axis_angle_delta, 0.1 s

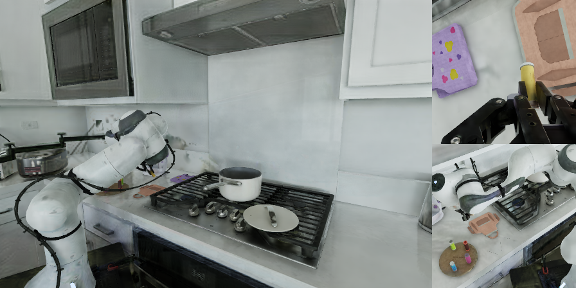R 449 -420 88, -18 -43 -88, -10 90 -42, 15. Camera -811 -56 465, 82 -54 -17, -55 -84 -1

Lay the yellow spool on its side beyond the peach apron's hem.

position: -1.5 -3.3 -1.5; rotation: 0.28 0.90 0.32 15.4; gripper: 0.0
